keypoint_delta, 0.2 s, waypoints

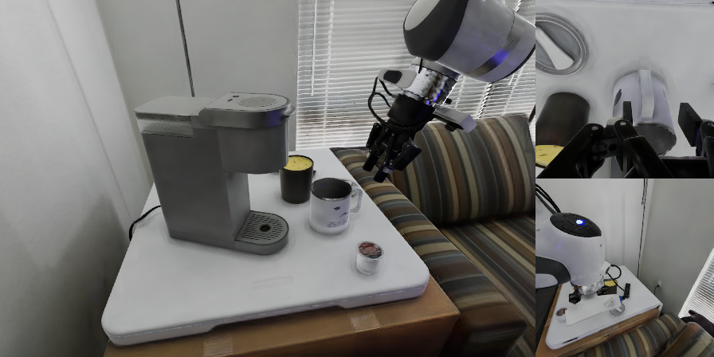R 220 307 533, -39 92 -7, 17 -1 -99, 48. Camera 434, -2 51 86, 100 4 0

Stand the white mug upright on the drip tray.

R486532498500500497501502506
